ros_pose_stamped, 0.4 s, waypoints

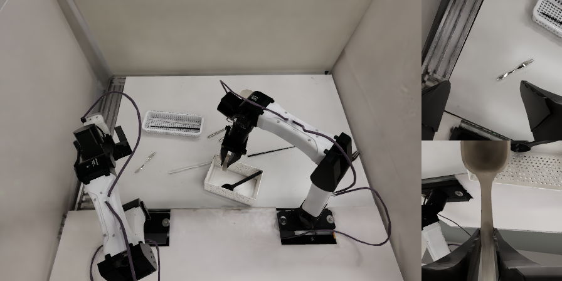R 155 -1 220, -19 26 -95, -32 -93 -19, 14. L 206 394 211, 68 30 -67, 40 -92 0, 92. Camera -173 53 951, 49 -1 -87, -2 -100 0
right_pose: {position: {x: 0.1548, y: -0.0009, z: 0.2205}, orientation: {x: -0.975, y: 0.151, z: 0.115, w: 0.113}}
right_gripper: {position: 0.0138}
left_pose: {position: {x: 0.2056, y: 0.3939, z: 0.2110}, orientation: {x: -0.894, y: -0.188, z: -0.398, w: 0.084}}
left_gripper: {position: 0.0924}

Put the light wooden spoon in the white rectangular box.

right_pose: {position: {x: 0.1455, y: 0.0012, z: 0.1258}, orientation: {x: -0.970, y: 0.167, z: 0.159, w: 0.080}}
right_gripper: {position: 0.0000}
left_pose: {position: {x: 0.2055, y: 0.3938, z: 0.2109}, orientation: {x: -0.894, y: -0.187, z: -0.398, w: 0.084}}
